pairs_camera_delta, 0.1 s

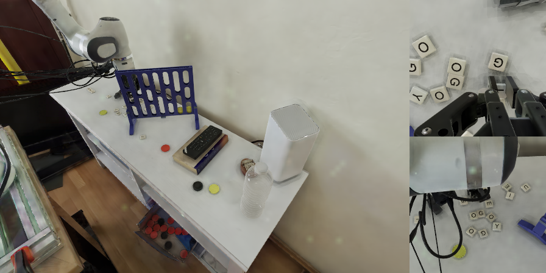R -331 -175 989, 3 72 70, 32 -67 67, 17. Camera 569, -3 -72 -70

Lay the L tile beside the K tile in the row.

position x=+0 y=-1 z=-4 rotation rx=-0.6 ry=-0.2 rz=-0.1 grip=-17
